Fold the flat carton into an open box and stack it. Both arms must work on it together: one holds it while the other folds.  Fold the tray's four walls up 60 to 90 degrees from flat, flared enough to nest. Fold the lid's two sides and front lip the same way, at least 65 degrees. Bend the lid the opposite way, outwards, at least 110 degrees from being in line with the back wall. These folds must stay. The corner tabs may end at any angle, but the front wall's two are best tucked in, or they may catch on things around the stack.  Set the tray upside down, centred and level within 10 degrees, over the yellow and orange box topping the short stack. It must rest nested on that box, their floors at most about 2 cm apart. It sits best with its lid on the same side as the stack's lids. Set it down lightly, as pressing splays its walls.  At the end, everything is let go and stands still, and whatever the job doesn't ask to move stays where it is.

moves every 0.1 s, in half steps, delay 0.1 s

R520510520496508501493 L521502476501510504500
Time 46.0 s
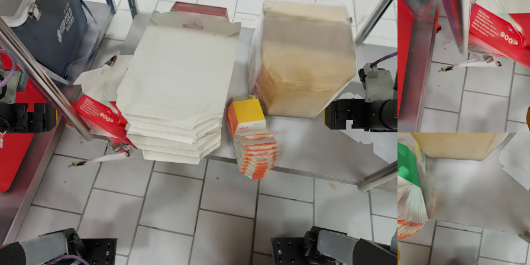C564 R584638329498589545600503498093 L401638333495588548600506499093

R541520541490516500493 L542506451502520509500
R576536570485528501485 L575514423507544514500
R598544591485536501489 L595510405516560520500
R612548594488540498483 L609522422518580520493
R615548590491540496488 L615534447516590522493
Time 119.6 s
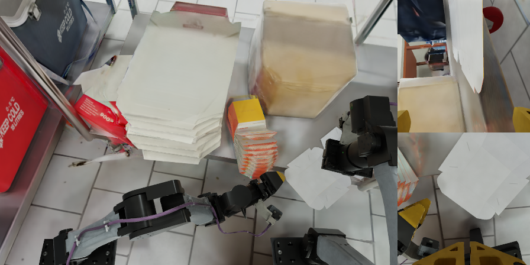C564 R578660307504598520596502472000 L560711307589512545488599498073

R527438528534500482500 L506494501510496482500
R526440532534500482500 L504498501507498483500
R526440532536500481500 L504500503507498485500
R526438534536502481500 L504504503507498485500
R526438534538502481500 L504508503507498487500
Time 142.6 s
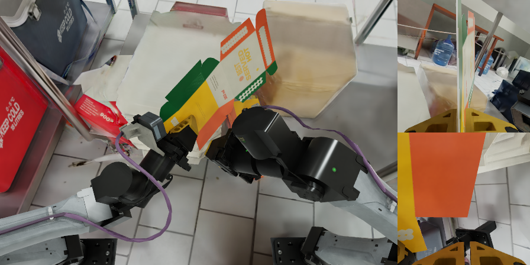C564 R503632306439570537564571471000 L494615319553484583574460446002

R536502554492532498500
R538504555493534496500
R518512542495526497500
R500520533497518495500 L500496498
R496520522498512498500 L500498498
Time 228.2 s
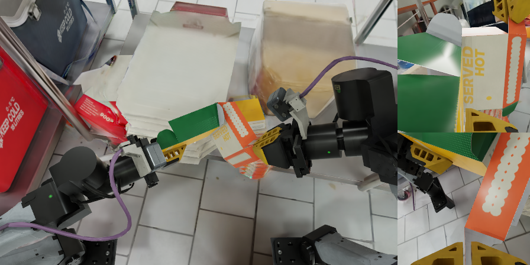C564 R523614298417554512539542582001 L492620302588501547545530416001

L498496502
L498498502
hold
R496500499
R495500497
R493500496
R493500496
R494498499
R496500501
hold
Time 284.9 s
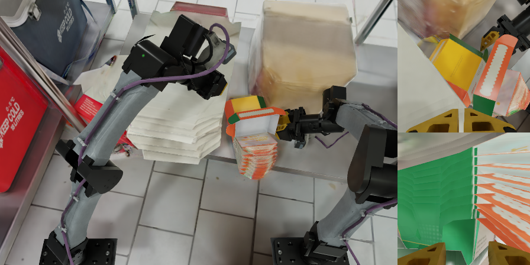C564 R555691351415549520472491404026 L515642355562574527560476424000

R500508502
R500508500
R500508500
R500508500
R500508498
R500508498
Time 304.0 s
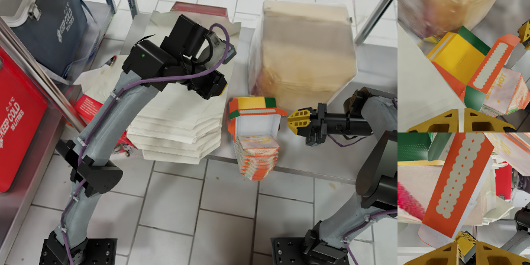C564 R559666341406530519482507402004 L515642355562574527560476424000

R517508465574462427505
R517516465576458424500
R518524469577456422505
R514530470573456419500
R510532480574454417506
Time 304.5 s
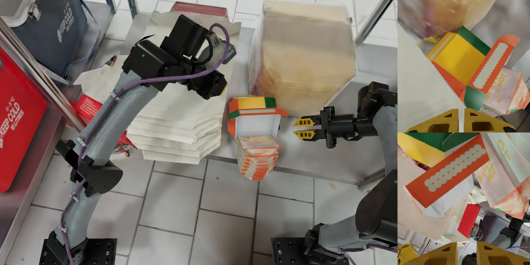C564 R561663333423560522517552416010 L515642355562574527560476424000

R512530490576456417500
R511528504578456416506
R511528515580458416500
R507524528582458416506
R506518540584460415500
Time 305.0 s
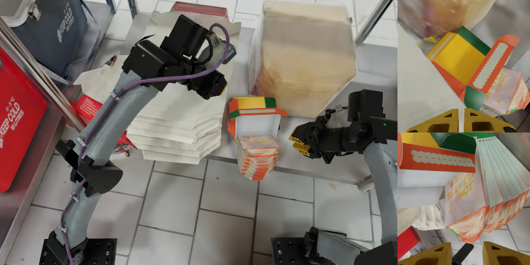C564 R558666325448578535563562454019 L515642355562574527560476424000

R504510554586462415506
R500504561588464416500
R499496567590464416505
R498488569594466417500
R502480570586474427500
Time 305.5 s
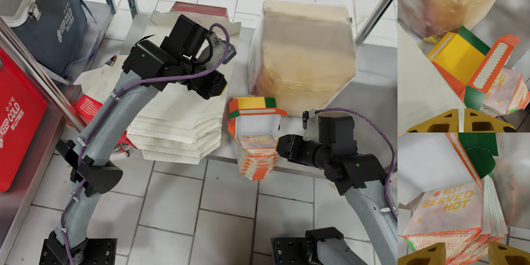C564 R553672325470576558594535502027 L515642355562574527560476424000

R503470566577480440500
R506462560557490458500
R506462550542496474500
R506464542531500486500
R504472531524502491500
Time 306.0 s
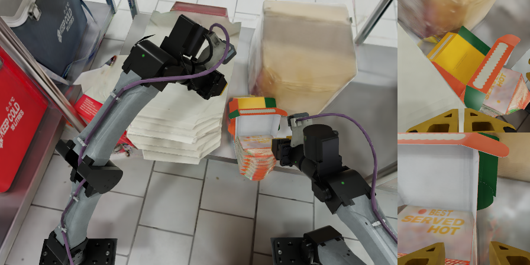C564 R553672330480565573598510518027 L515642355562574527560476424000

R501478527520502494500
R501480525517502495500
R500482522515502497500
R498484518513500498500
R498490512508500500500
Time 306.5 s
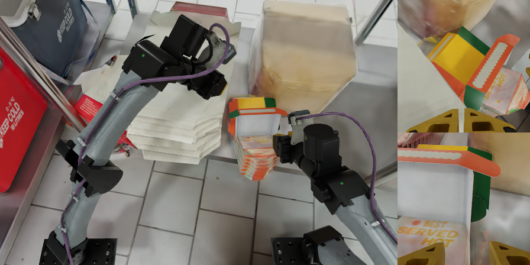C564 R554670332482560578598506518027 L515642355562574527560476424000

R496494507
R497498504
hold
R500504500
hold
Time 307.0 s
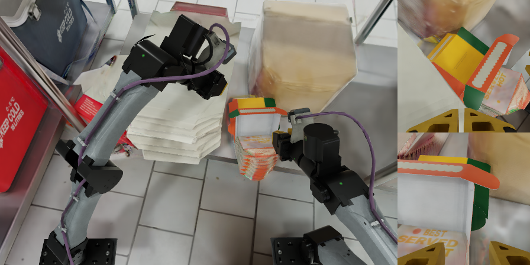C564 R553669333482558579598505518027 L515642355562574527560476424000

hold
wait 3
R501504515491494504500
R502508529482490507500
R500504541478484508500
R492496541477478512500
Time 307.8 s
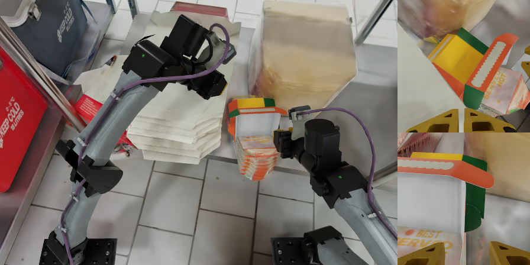C564 R555672338482564575598507517027 L515642355562574527560476424000

R486492520485478511500
R480494510492482509500
R476504505495486505500
R481504504495490505500
R484500509499492504500
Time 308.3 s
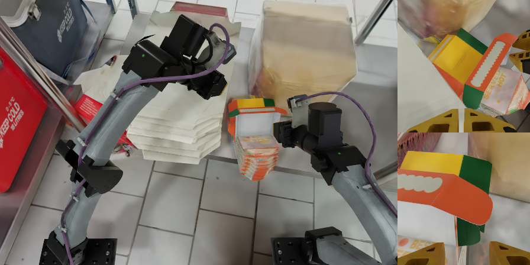C564 R555675342476569568597511522027 L515642355562574527560476424000

R483494513503494505500
R484494517503494505500
R482496519503494505500
R482496519503494505500
R480494518505494505500
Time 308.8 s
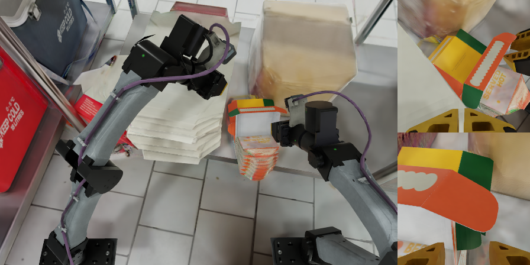C564 R555677344476570567597511523027 L515642355562574527560476424000

R480492516505494505500
R483488513505494505500
R486488509505496505500
R487488505503496505500
R487488504503496505500
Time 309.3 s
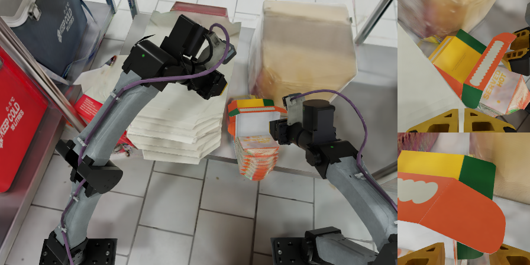C564 R554677345476569568597511523027 L515642355562574527560476424000

R487490504501496504500
R487490504501496504500
R489490504501496504500
R491490504
R493488505
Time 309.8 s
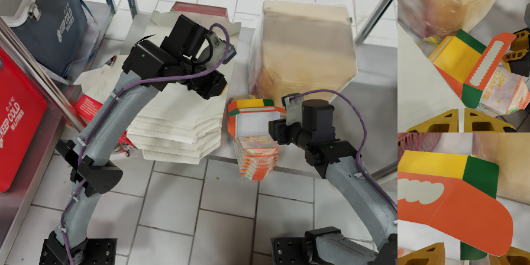C564 R553677345474569568596512525027 L515642355562574527560476424000

R495490503
R498494502
hold
hold
hold
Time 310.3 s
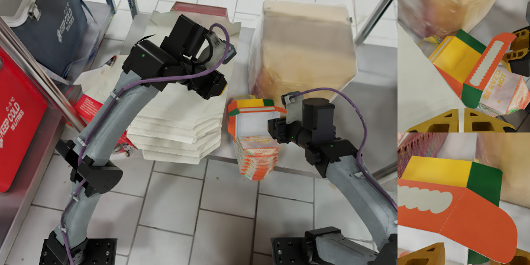C564 R552676346473568568596513526027 L515642355562574527560476424000

R502502500488498498495
R502504500478498498495
R503508496468496496490
R507520485460496494492
R509528475466496495487
R510530471475498495491
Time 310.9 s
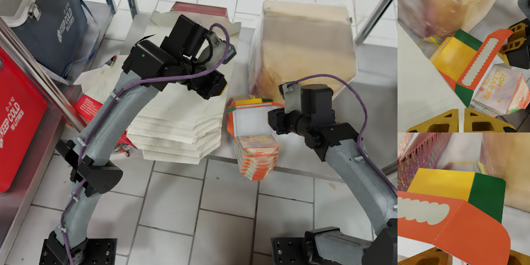C564 R550673350471574561595515526011 L515642355562574527560476424000

R514530470481498494500
R513524476485500495500
R512520480489500496500
R512518482491500496500
R511516486493500496494
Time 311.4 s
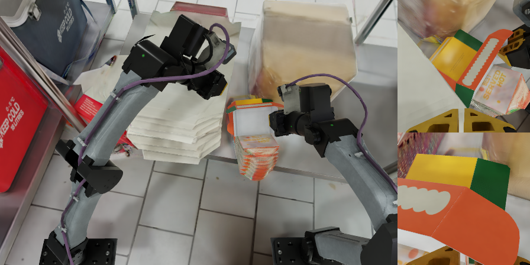C564 R551675347472578556595516526006 L515642355562574527560476424000

R508512489495500497494
R505508493
R503508495
R503506495
R503506496
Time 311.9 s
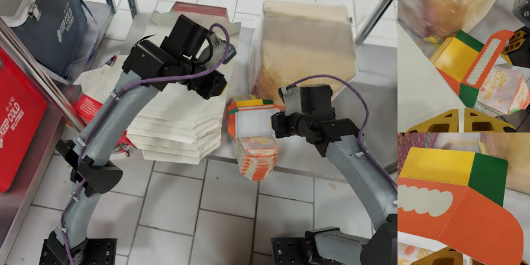C564 R552675347472579555595516526001 L515642355562574527560476424000

R503506496
R501504496
R501504496
R501504496
R500504498
R500504498
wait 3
R500500498508498502499
R499500496516496501499
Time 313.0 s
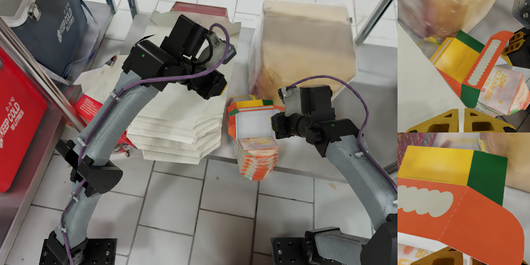C564 R552676346472579554595515526001 L515642355562574527560476424000

R497498493524496503499
R495494493530494504499
R495494495534492503499
R495494495538490504499
R493492495540490502499
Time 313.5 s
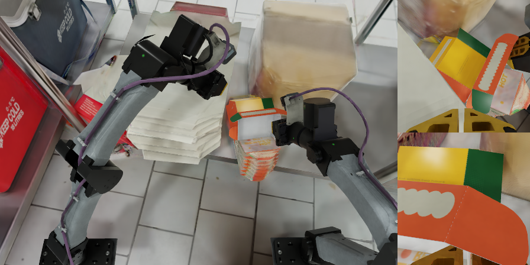C564 R552677344470568567595513529001 L515642355562574527560476424000

R495490495542492502499
R497486495542492502499
R497480493542492502499
R501472494543492500499
R504462493545494501499
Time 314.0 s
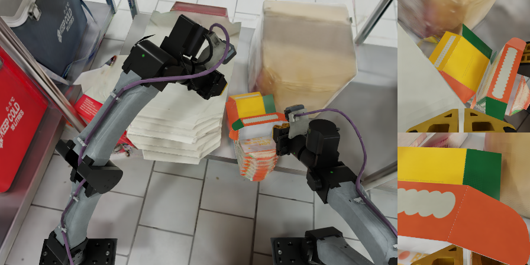C564 R552677341467549581594509533001 L515642355562574527560476424000

R505450493545494501499
R505436495546496503499
R506422501546496503499
R505410503548496505499
R502404509544494505499
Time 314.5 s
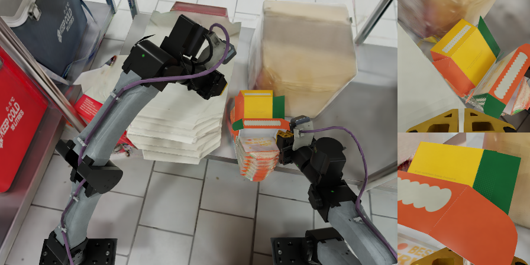C564 R555676337467536587594503534001 L515642355562574527560476424000

R498406508538494505499
R495422507530494504499
R494432509526494503499
R494438509524494503499
R494440509524496503499
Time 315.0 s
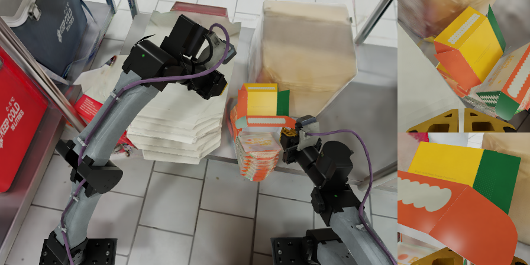C564 R556672337466530589594502535001 L515642355562574527560476424000

R494440509524496503499
R492440509524496503499
R494444509522496502499
R495454507518498502499
R496466507512498502499
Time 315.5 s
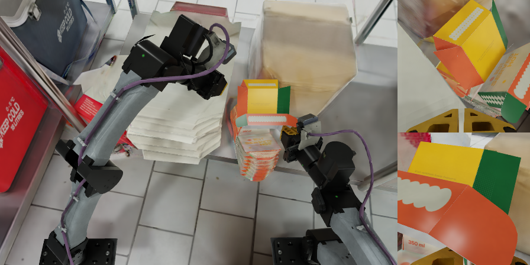C564 R555667338464523590593500537001 L515642355562574527560476424000

R499476506508500502499
R499486504
hold
hold
R502504500
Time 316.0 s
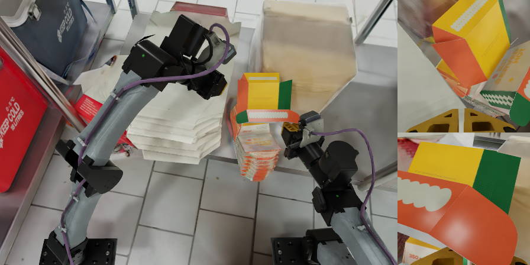C564 R555664338464519591593499537001 L515642355562574527560476424000

R502504500
R502504500
R500506500
R500506500
R502506500
R502506500
R502506500
R504488503500506508499 L504484478494492489514
R509470504505512517499 L509466457488486479506
R507440505513518535499 L516434422486480458500
R505412505520522551499 L529382404493476433500
R486388499523516568499 L532368390494476415506
R473372495525508578499 L537364395495478403506
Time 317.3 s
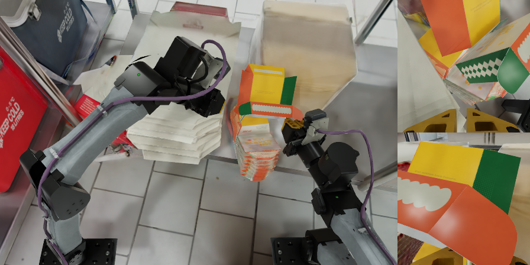C564 R554656339467509594594515531001 L514640338569568524564458436004

R456370483524498586499 L532382411493484403507
R448374473519490589499 L526396422489490404500
R446384463515480589499 L513404435487494410505
R446388455511474588499 L500402439489496412500
R448398445507468585499 L489398445490498416505
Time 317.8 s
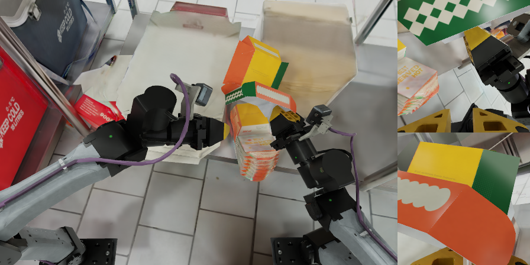C564 R540637334458483589572554544001 L513631320591533527542425449013

R447402438506462583499 L478396445492500419500
R451408431502456582499 L469400449491504423505
R453412429498454579499 L461406451492504427500
R458418426493450576499 L454414454491506431505
R460422425489448573499 L450418453493508433500
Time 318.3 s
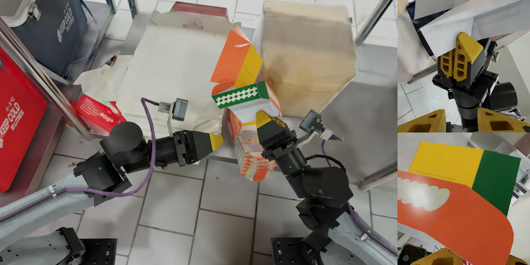C564 R526622320445462574524578558001 L506623311597500526511410458021

R464430425486446569499 L444422454492508437505
R464436424483442566499 L442424454494510440500
R466444426478440561499 L438428453495510442500
R465450428472440558499 L436432455495510444500
R465456430467438553499 L435438456494512446500
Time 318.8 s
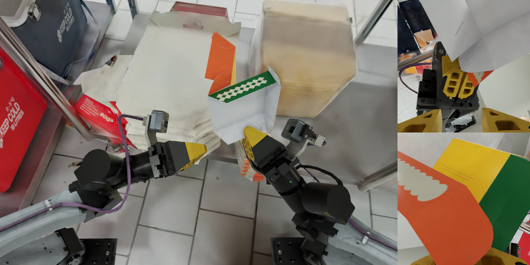C564 R518611304437445555471582549001 L496617304594473522482408466025

R463462431464436548499 L433440456496512448500
R460472435461436543499 L433444458496514450500
R456480434458434538499 L433446456495514452500
R462486445462444529499 L442452462496512458500
R470488457467454524499 L449456467497510465500
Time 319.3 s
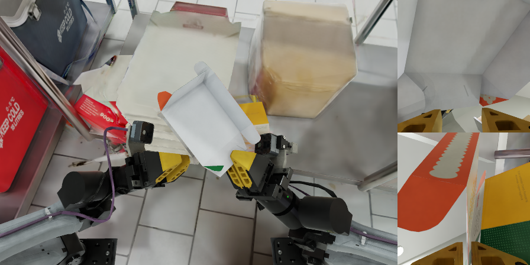C564 R509605290431439539437577510001 L487612297587452515457414473025

R484494478476472516499 L461466482499504473500
R492500490486486509499 L471476492500500482500
R498502500491494504499 L480484498498498487500
R498502502495498503499 L485490501498496491500
R498504502 L487494502497496493500
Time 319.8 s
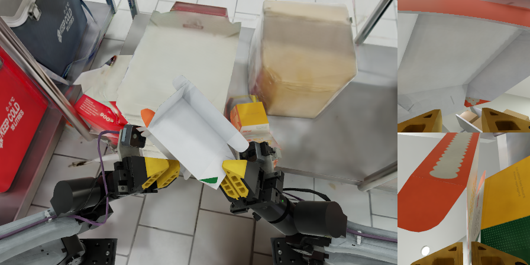C564 R507604287430438536432574496001 L483608294583445512449418475025

R498504502 L487494502499496494500
R496504501 L489496502499496494500
R498504500 L493496503
R498504500 L497498504
hold
